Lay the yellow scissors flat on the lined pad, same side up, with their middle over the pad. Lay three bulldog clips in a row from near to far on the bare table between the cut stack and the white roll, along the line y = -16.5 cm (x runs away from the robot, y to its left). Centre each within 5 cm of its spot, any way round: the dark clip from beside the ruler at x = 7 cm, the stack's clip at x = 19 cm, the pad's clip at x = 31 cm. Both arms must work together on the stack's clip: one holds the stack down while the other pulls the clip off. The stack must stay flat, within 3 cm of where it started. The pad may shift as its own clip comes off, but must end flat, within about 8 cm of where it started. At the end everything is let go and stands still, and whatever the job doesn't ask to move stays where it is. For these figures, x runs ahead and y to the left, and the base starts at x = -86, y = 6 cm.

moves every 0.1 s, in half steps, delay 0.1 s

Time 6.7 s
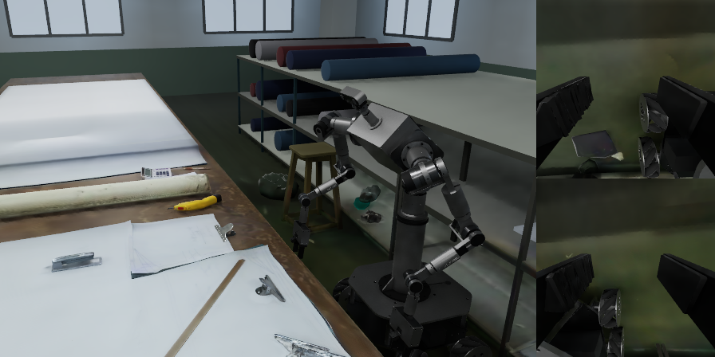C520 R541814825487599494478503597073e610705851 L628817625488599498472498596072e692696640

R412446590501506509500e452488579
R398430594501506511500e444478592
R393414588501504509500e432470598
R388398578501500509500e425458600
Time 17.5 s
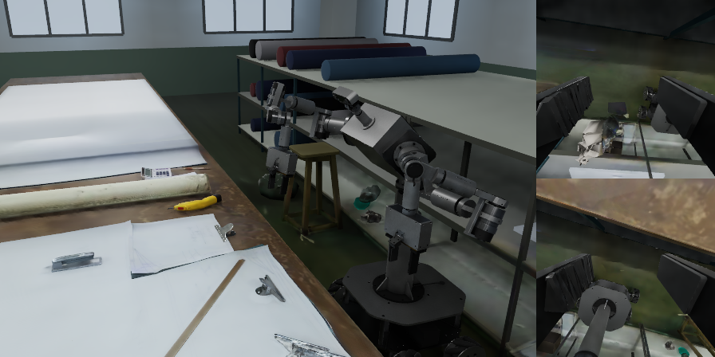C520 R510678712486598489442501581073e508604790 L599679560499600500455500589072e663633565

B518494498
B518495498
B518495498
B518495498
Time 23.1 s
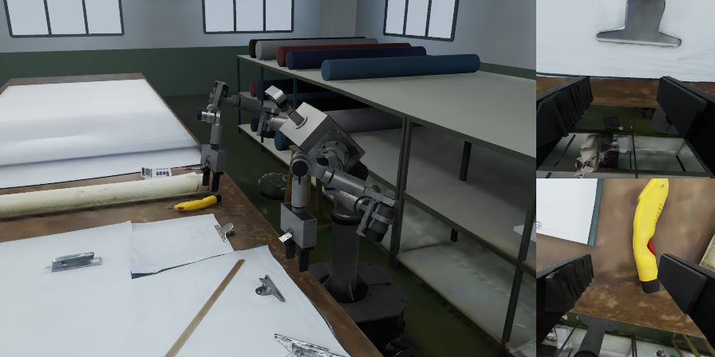C520 R440678721486598490446501584073e441604799 L521679564499600500460500592072e585633566

B518495498
B518495498
B518495498
B518494498
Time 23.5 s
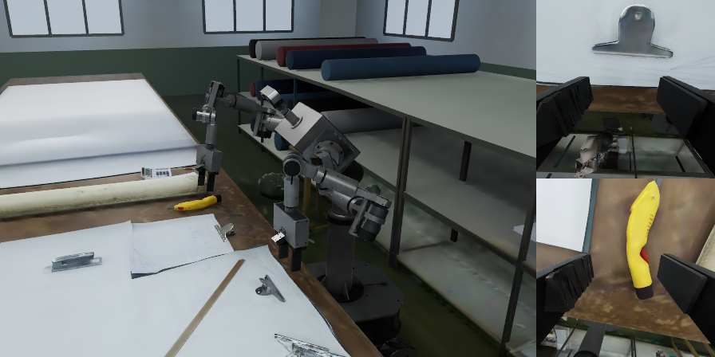C520 R434678722486598490446501584073e436604799 L514679565499600500460500592072e579633566

B518494498
B518494498
B518494498
B518494498
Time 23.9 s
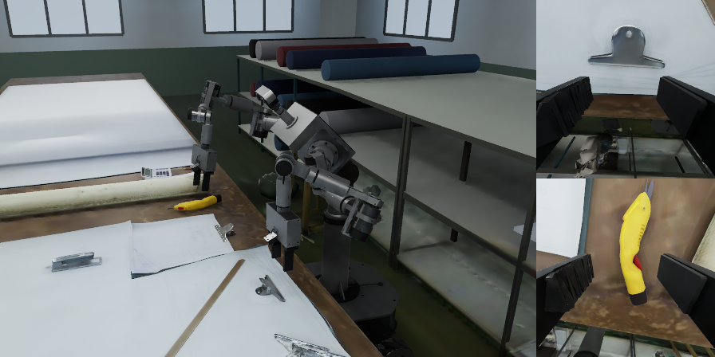C520 R429678723486598490446501584073e431604800 L509679565499600500461500592072e574633567

B514496499
B509497499
hold
hold
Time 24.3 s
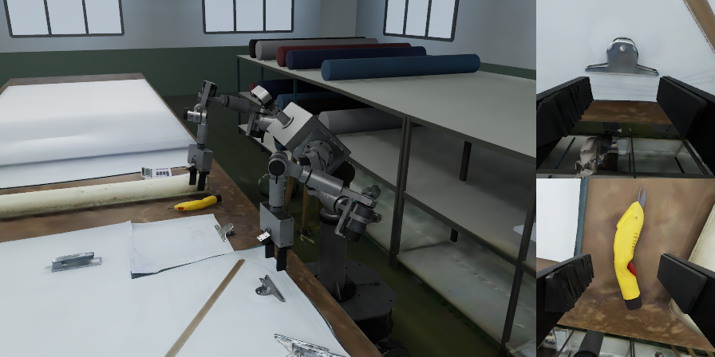C520 R426678723486598490447501585073e428604801 L505679566499600500461500592072e570633567

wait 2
R502512500 L493510496
R504522501 L485518492500502500500
R504526501500498500500 L486520490
R504526501 L485520492500504500500
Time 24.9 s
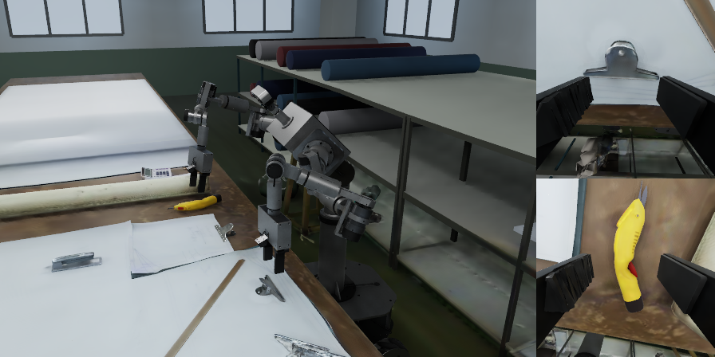C520 R426681723486598490446501584073e427605801 L503682565499600500462500592072e569633567

R504524501 L485520492
R504526501 L486522490
R504526501500498498500 L488522491500502500500
R504524501 L487520493
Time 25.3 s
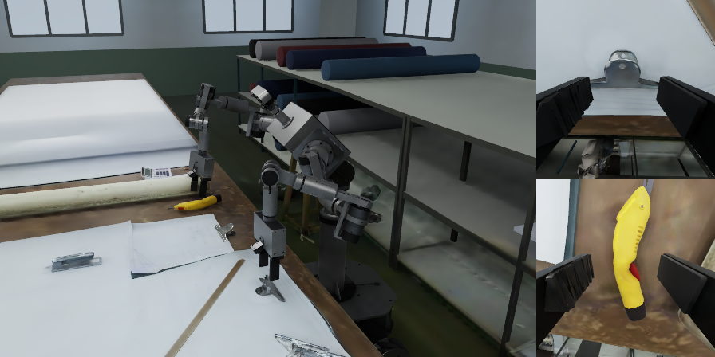C520 R427687723486598490446501584073e426607801 L500687563499600500464500593072e567633566

R501514502 L493512496500502498500
R500514502 L497512497
R500518500 L497518497
R502518500 L499518498
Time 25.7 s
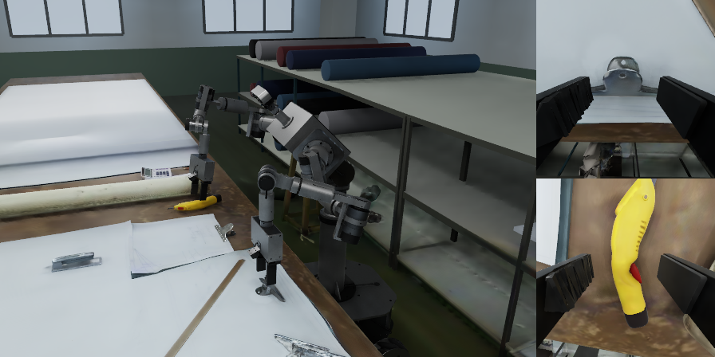C520 R427690723486599490445501584073e426609800 L498690562499600500464499593072e566634566

R500516500 L499516498
R500514500 L497514497
R502514500 L497514497500502500500
R502510500 L498510500e506490501
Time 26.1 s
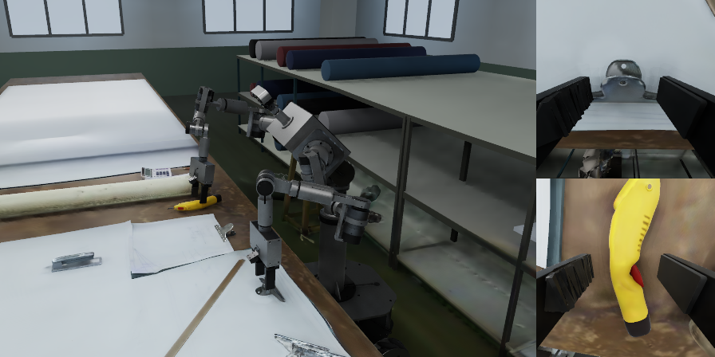C520 R427693723486599490445501584073e425610800 L497693562499600500465500594072e566633566

R500510500 L502508500e506488501
R500510500 L502510499
R500508500 L502510500
R500508500 L502510500
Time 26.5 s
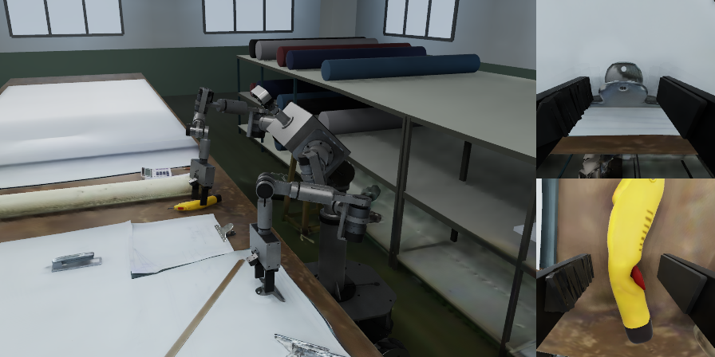C520 R428695723486599490445501584073e425612800 L497695562499600500465499594072e567632566

R500508500 L500508498
R500506500 L500506500
R500506500 L500506500
R500506500 L500506500
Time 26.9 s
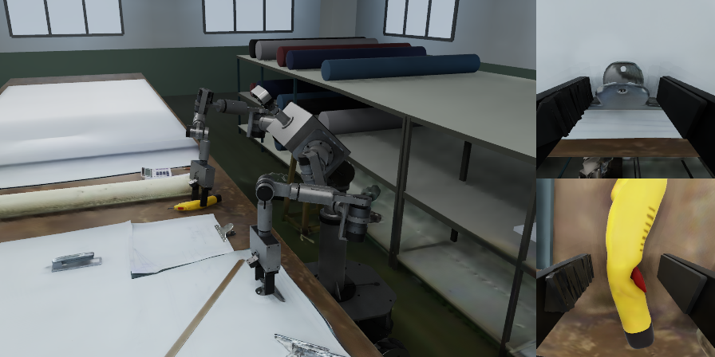C520 R427697723486599490445501584073e425612800 L497697562499600500465500594072e567632566

R500506500 L500506500
R500506500 L502506500
R500504500 L502504500
R500504500 L500504498
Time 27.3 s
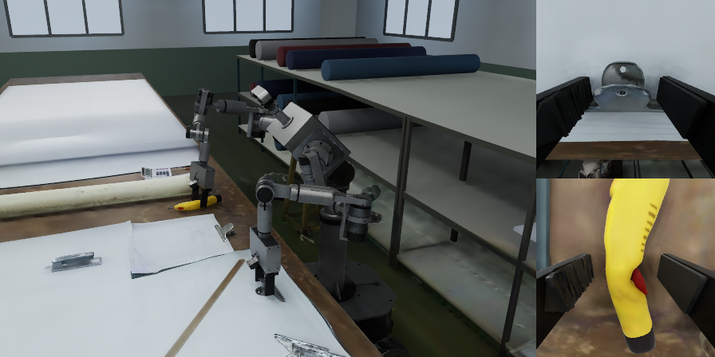C520 R427698723486599490445501584073e425613800 L497698562499600500465500594072e567632566

R500506500 L500506498e504488501
R500506500 L500506500e504486501
R502504500 L502504500
R500504500 L502504500
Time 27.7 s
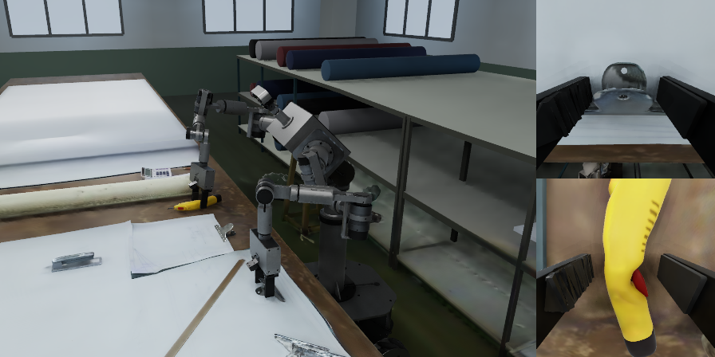C520 R428699723486599490445501584073e425613800 L497699561499600500465500594072e567630566

R500506500 L500506498
R500506500 L500506498
hold
hold
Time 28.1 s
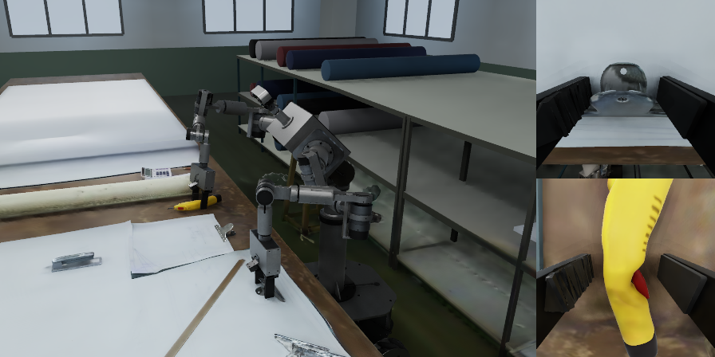C520 R428700723486599490445501584073e425614800 L497700561499600500465500594072e568630567

hold
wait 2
R500500500500500500460 L500500500500500500460
R502500500500500500460 L500500500500500500460
R500500500500500500460 L500500500500500500460
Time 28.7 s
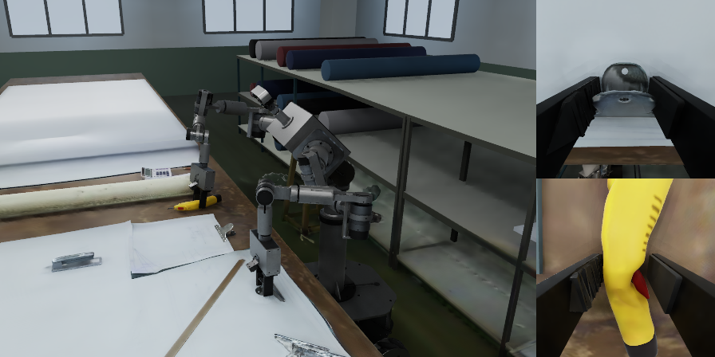C520 R428700723486599490445501584039e425614800 L497700561499600500465500594051e568630567

R500500500500500500462 L500500500500500500460
R500500500500500500463 L500500500500500500460
R500500498500500500463
R500488500 L500488500
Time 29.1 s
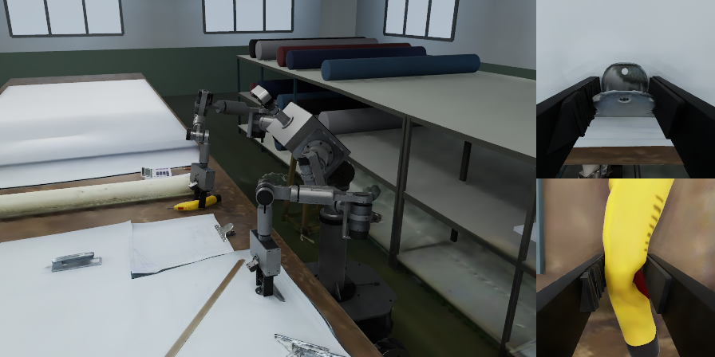C520 R428700723486599489445501584038e425613800 L497700561499600500465500594051e568630567

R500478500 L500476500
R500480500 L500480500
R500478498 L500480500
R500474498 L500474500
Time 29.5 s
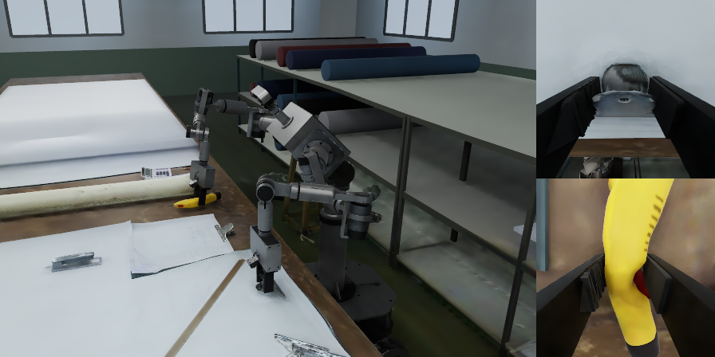C520 R427696724486599490445500584038e425612800 L497695561499600500465500594051e567630566

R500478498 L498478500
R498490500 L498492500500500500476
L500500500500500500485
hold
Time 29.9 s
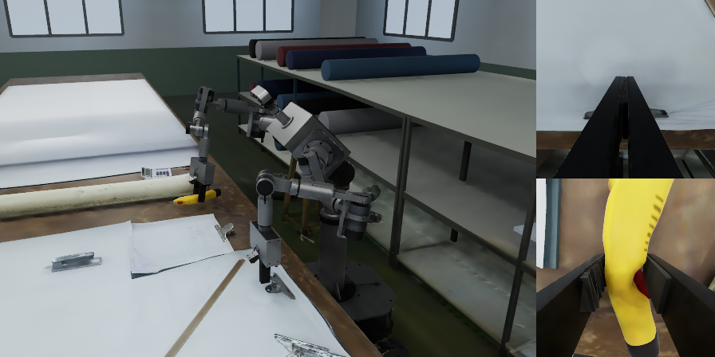C520 R427693724486599490445501584038e425610800 L497692561499600500466500594000e566630566

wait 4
L500488500500500500540
L500476500500500500540
L500474500500500500540
L498476500500500500532
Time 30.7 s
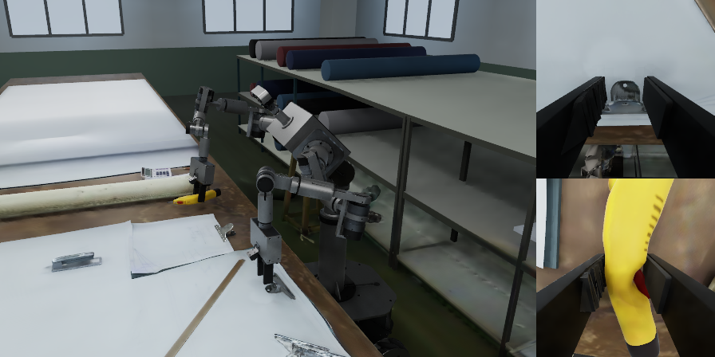C520 R427693724486599490445501584038e425610800 L498689561499600500466500594057e566630566

L498474500500500500515
L500474500
L498474500
L498476500
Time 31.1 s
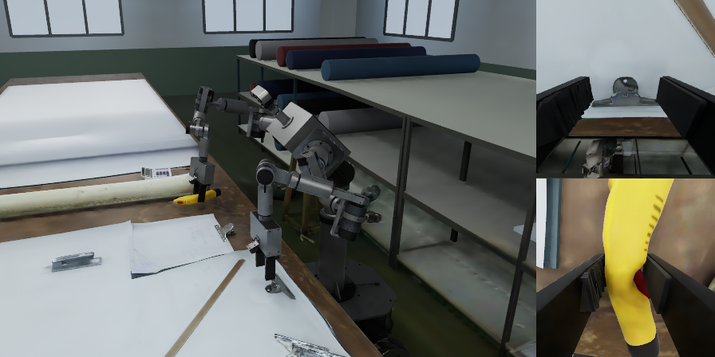C520 R427693724486599490445501584038e425610800 L498683561500600500466500594072e564631565

L498488501
hold
hold
hold
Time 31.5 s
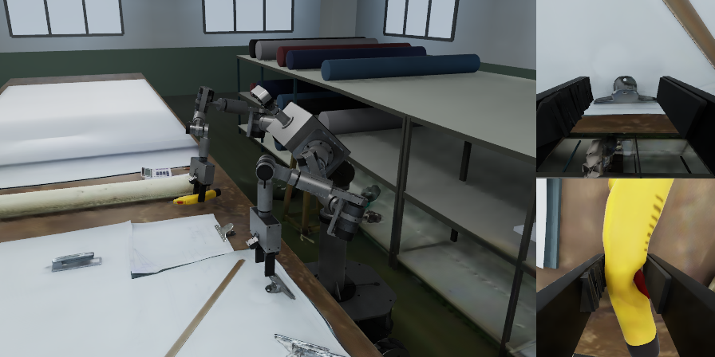C520 R427693724486599490445501584038e425610801 L497681561499600500466500594072e566632566

L531494510500498500500e527506509
L586490529500494502500e572522526
L590496534500492502500e579530531
L541500518e536518515
L508500502
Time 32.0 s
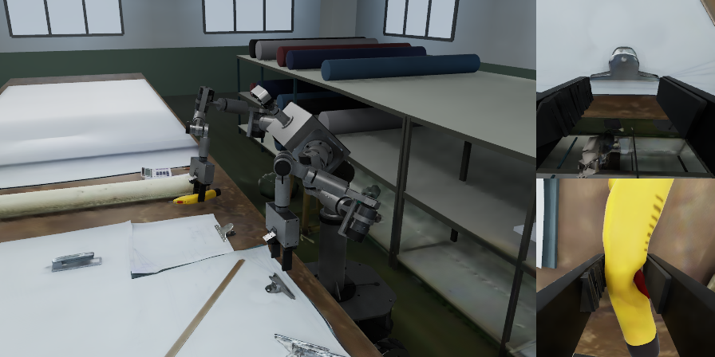C520 R427693725486599490446501584038e425610801 L510680567499600500463500593072e573634569

hold
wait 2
L493510496
L487520495
L487522495
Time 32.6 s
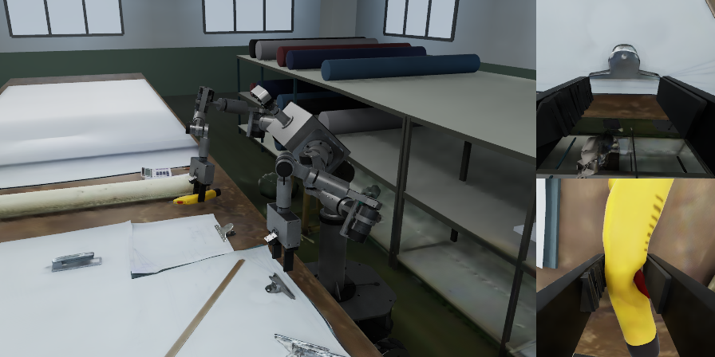C520 R427693724486599490445501584038e425610801 L510682566499600500462500592072e574635569

L489520493
L489520493
L487522495
L487522495
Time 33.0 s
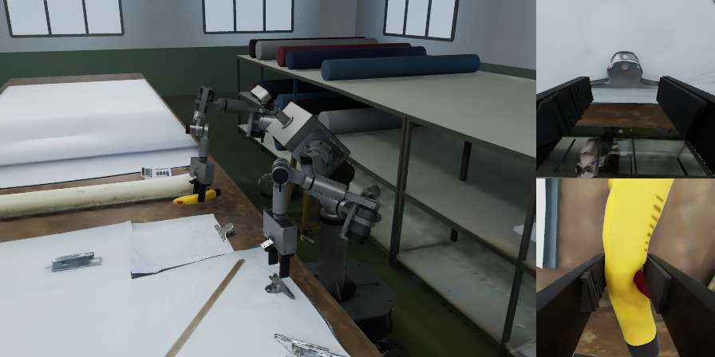C520 R427693724486599490445501584038e425610801 L507686565499600500462500592072e573636569

L489520495
L493520496
L497518497
L498518500
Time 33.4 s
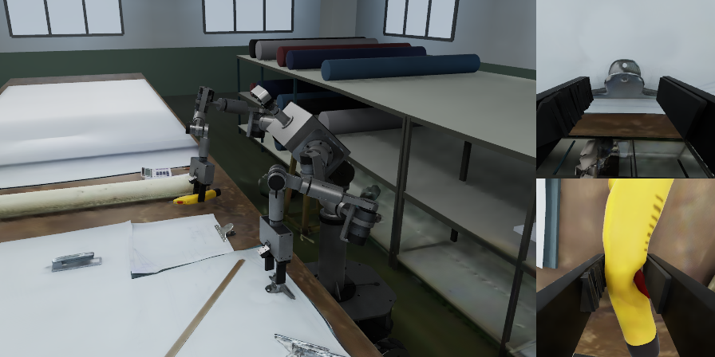C520 R427693724486599490445501584038e425610801 L505690564499600500462500592072e572636569

L498516500
L498514500e504488501
L498512500e504488501
L502510499
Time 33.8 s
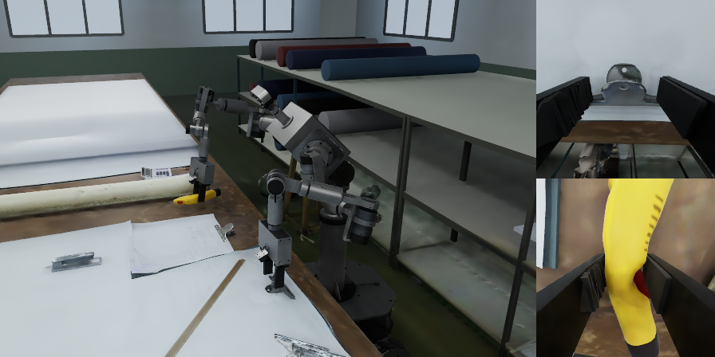C520 R427693724486599490445501584038e425610801 L504694564499600500462499592072e573636569

L502510499
L500510500
L500508500
L500508500
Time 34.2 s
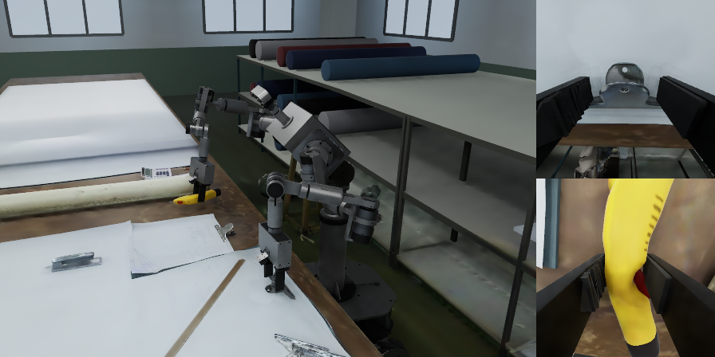C520 R427693724486599490445501584038e425610801 L504695564499600500462500592072e573635569

L500508500
L502506500
L502506500
L500506500
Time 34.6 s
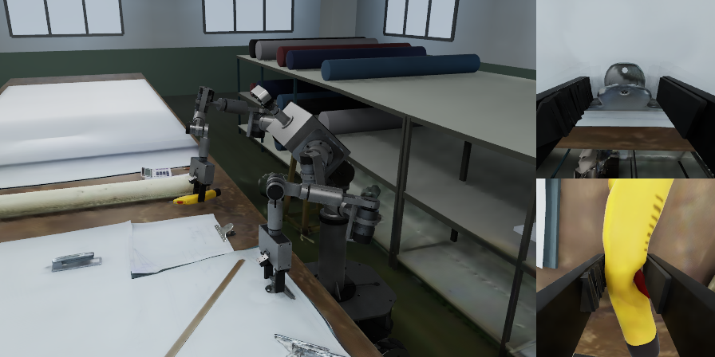C520 R427693724486599490445501584038e425610801 L504697564499600500462500592072e574635569

L500506500e502486500
L500504500e502486500
L502504500
L500506500
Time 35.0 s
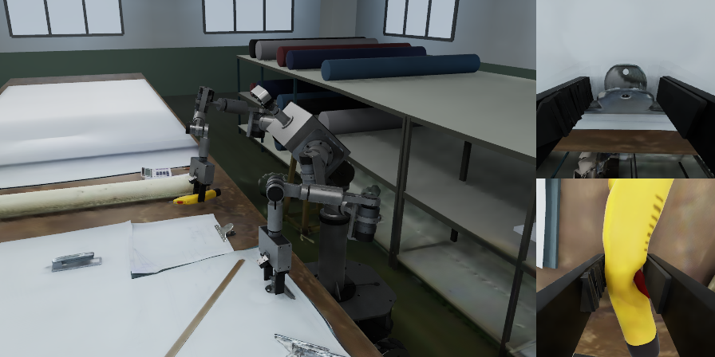C520 R427693724486599490445501584038e425610801 L504698564499600500462500592072e574634569

L500506500
L500504500
L500504500
L500506500
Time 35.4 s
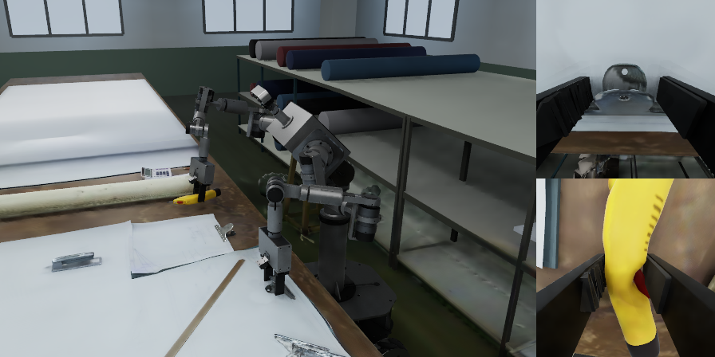C520 R427693724486599490445501584038e425610801 L504699564499600500462500592072e574634570

L500506500
hold
Le502488500
Le502488500
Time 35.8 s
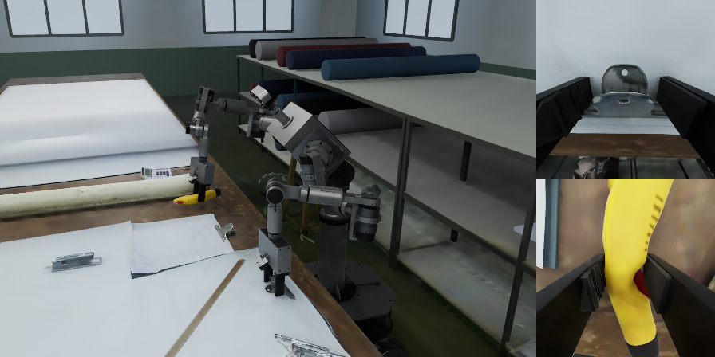C520 R427693724486599490445501584038e425610801 L504700564499600500462500592072e574633570

hold
hold
hold
hold
L500500500500502500460
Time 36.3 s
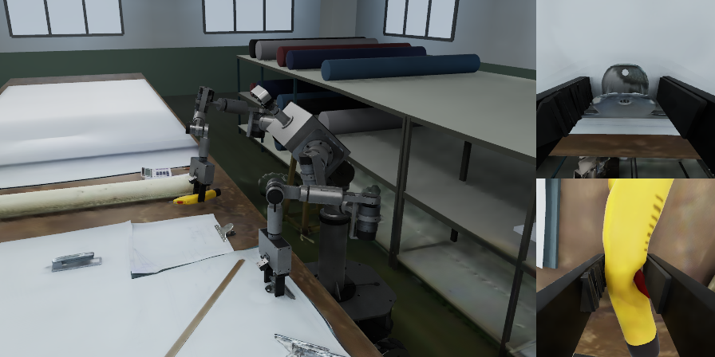C520 R427693724486599490445501584038e425610801 L504700564499600500462500593072e575632570

L500500500500500500460
L500500500500500500460
L502500500500500500460
L502502500500500500460
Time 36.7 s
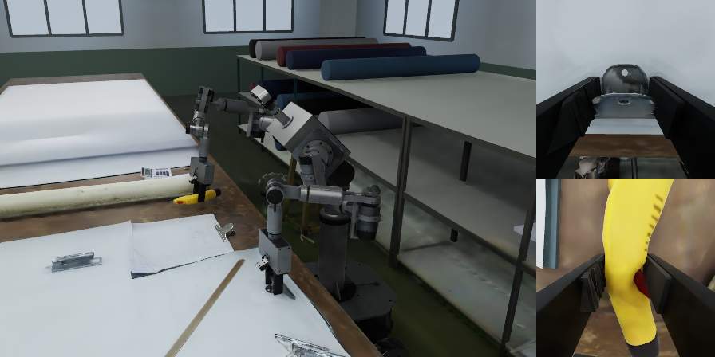C520 R427693724486599490445501584038e425610801 L504700564499600500462500593050e575632570

L500490500
L500476500
L498478500
L498480500
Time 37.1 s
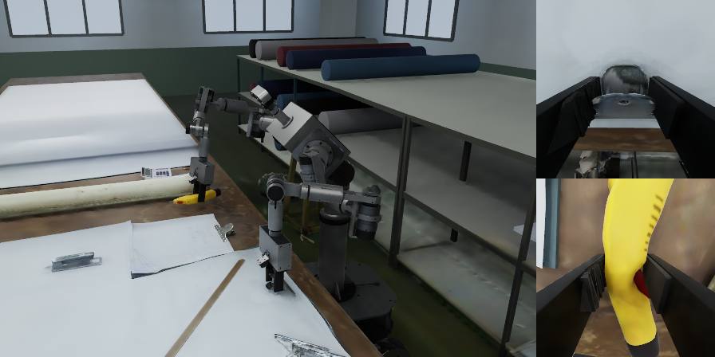C520 R427693724486599490445501584038e425610801 L504696564499600500463500593050e574632570

L500476500
L500478500
L500490500
hold
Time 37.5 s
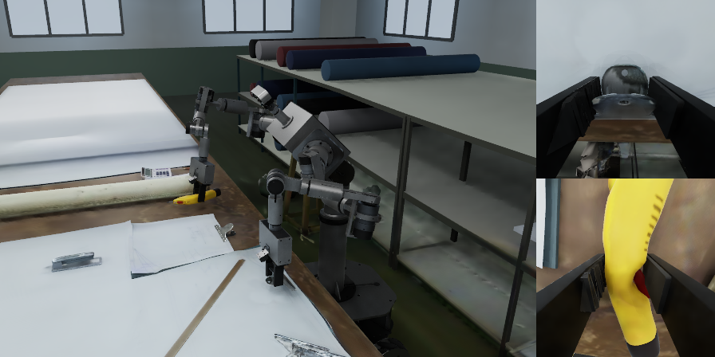C520 R427693724486599490445501584038e425610801 L504692564499600500463500593050e574632569

hold
hold
R483476519500506500490e495488519
R449414568500522498490e485456569
R426350620498536493490e483430621
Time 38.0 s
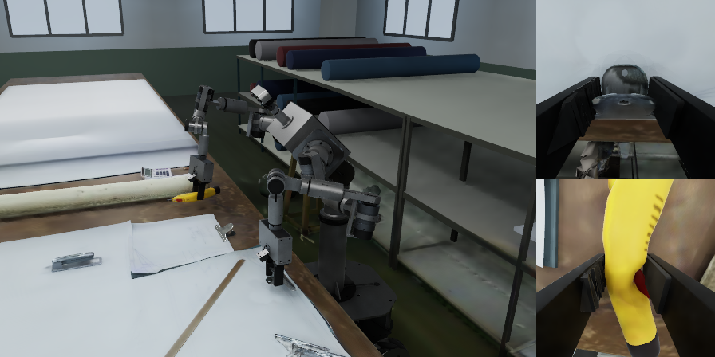C520 R423685731486599492451500587038e424606809 L505692563499600500462500593050e574632569

R435322647492540490490e491426652
R459340642490534489490e504444645
R482398597492520492490e507470598
R495462536495508497490e505490540
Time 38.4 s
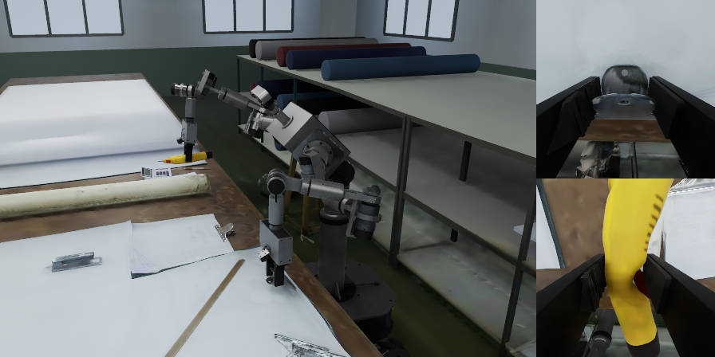C520 R413653759492599489474508596038e423595832 L504692564499600500463500593050e574632569

R499492504
hold
hold
hold
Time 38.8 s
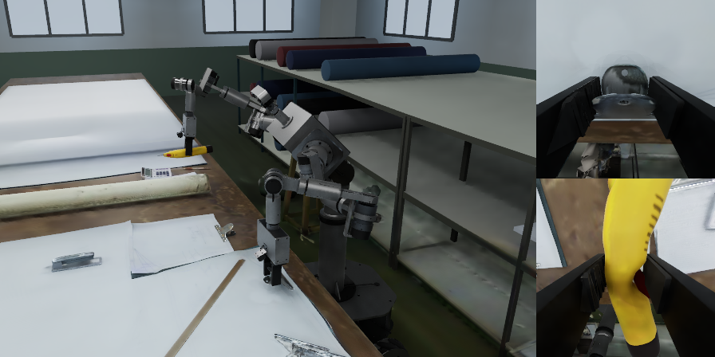C520 R413653761492599489475508597038e424595840 L503692564499600500463500593050e573632569

R482516516501498502490e498504516
R440558562502492511490e493520564
R411610619505484515490e493540618
R418646657507478512490e503554645
R456660664509474506490e516564648
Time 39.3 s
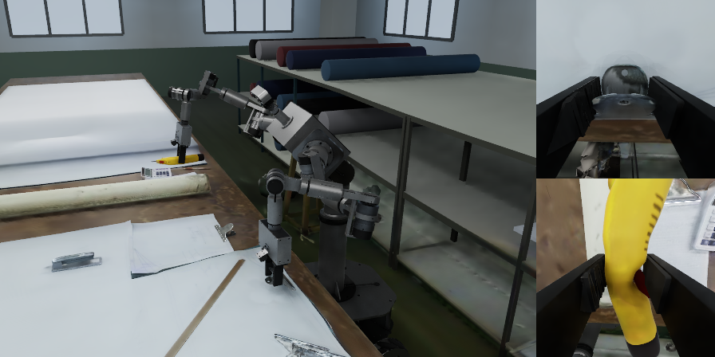C520 R398674780484598490461503592038e424601856 L505693564499600500463500593050e573632569

R497644639506476499490e526560624
R514592588503484497490e522540577
R510536535500494498490e511516531
R503506505
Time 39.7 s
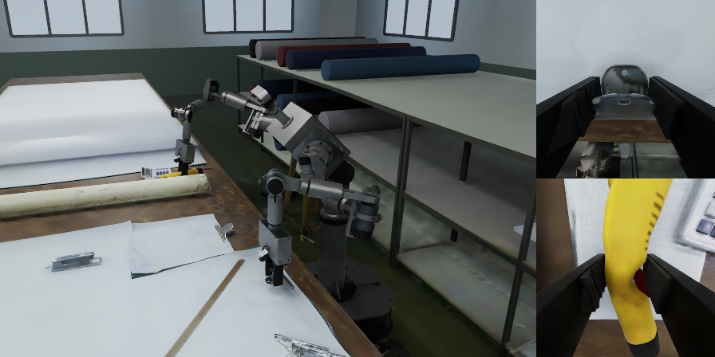C520 R398695801486599491450501587038e427610875 L504693564499600500463500593050e573632569

hold
hold
hold
L493502504e491502496
L477504521506502499490e472512487
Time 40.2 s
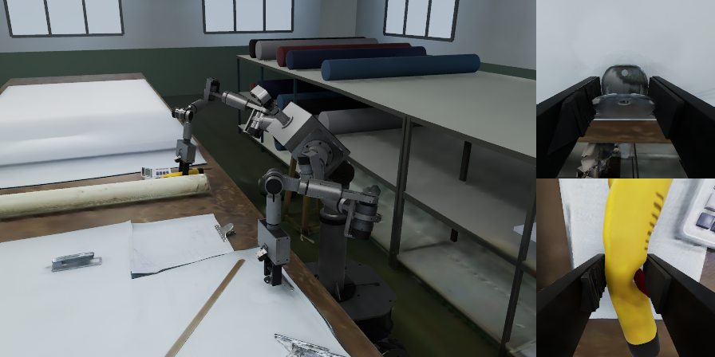C520 R398695802485599491450501587038e428610876 L503693564499600500463500593050e570633568

L455504541513504497490e445522479
L437504559515506497490e422528473
L424502579517510496490e401536475
L421494592518512494490e382536478
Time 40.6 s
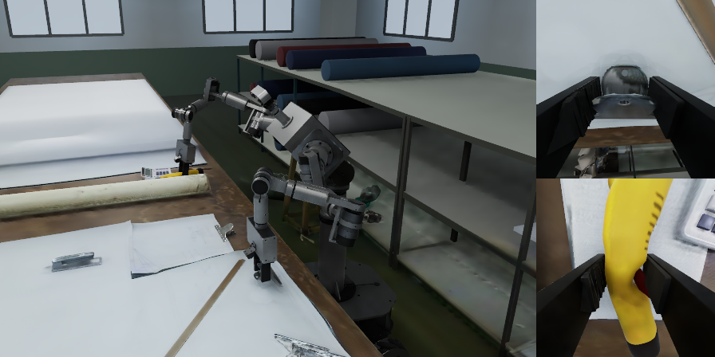C520 R398695801486599491450501587038e427610876 L491694577503599511466491594050e556638565

L418486604518514492490e367534489
L422478611517516490490e358530499
L430472613513520491490e357522513
L441464607510520492490e366514526
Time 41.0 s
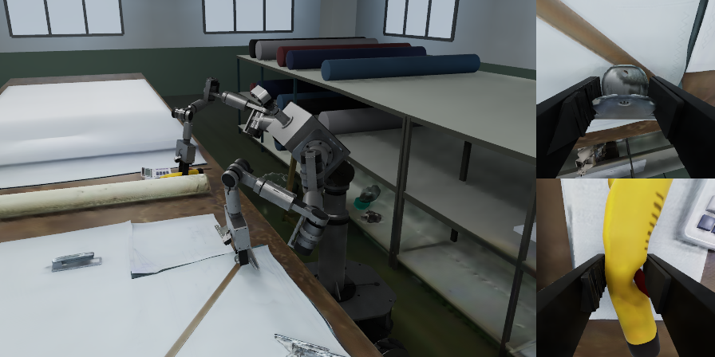C520 R398695801486599491450501587038e427610876 L476689600512597522476481595050e528644564

L454462600506518491490e373508533
L464464590504518491490e388502539
L475470572500516492490e408496540
L484476552499512496490e435494532
